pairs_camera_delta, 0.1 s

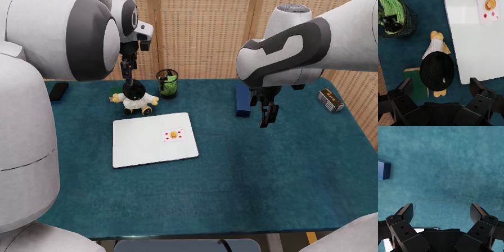R 210 -35 809, -4 66 75, 18 75 -64, 85. L -205 -183 950, -2 66 75, -3 75 -66, 85. Camera 769, 2 -67 -74

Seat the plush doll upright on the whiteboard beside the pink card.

R: position x=+25 y=+4 z=-17 rotation rx=-1.1 ry=+0.4 rz=-0.9 grip=+1 | L: position x=+0 y=+0 z=+0 grip=+1
